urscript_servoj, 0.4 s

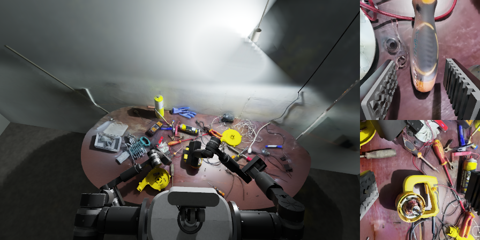R joints -48 91 43 -111 27 106 -21, 429 -3 265, 38 35 -85, 92 -15 35, 73. L joints -103 -83 147 -105 -10 83 -16, 482 136 42, 27 -30 -92, -70 -71 2, 39. Camera -97 49 1439, 55 0 -83, 3 -100 2
servoj([-0.8333, 1.5888, 0.7470, -1.9400, 0.4746, 1.8552, -0.3684]) # right
rq_move(21) # right
servoj([-1.7968, -1.4493, 2.5691, -1.8365, -0.1738, 1.4478, -0.2816]) # left
rq_move(130) # left

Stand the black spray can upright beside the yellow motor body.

rq_move(23) # right
servoj([-1.9738, -1.5245, 2.5402, -1.8859, -0.3695, 1.7860, -0.3421]) # left
rq_move(132) # left
